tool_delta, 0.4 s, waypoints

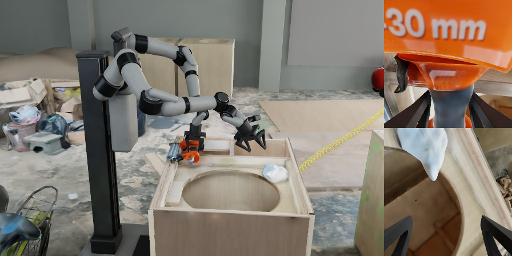R 267 646 1529, 53 85 5, 70 -41 -58, 75. L 7 763 1767, -8 99 -13, 100 8 -3, 41. Camera 1533, 0 34 94, 100 0 0

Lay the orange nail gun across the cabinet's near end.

R500500500500500500501 L503497504500500500459
